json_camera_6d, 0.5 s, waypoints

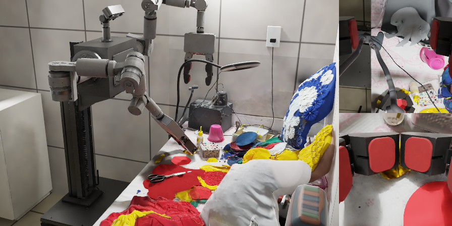R 116 200 2018, 55 63 54, 48 29 -83, 1. L 168 -186 2261, -2 95 32, 95 12 -29, 106. Camera 890, 0 -94 -34
{"right": {"position": [0.116, 0.200, 2.018], "rotation": [0.682, -0.717, 0.141, 0.478, 0.291, -0.829], "gripper": 0.001}, "left": {"position": [0.168, -0.186, 2.261], "rotation": [0.309, -0.295, 0.904, 0.951, 0.120, -0.286], "gripper": 0.106}}

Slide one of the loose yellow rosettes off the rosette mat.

{"right": {"position": [0.092, 0.194, 2.037], "rotation": [0.664, -0.726, 0.178, 0.527, 0.285, -0.801], "gripper": 0.000}, "left": {"position": [0.168, -0.186, 2.261], "rotation": [0.308, -0.294, 0.905, 0.951, 0.119, -0.285], "gripper": 0.106}}
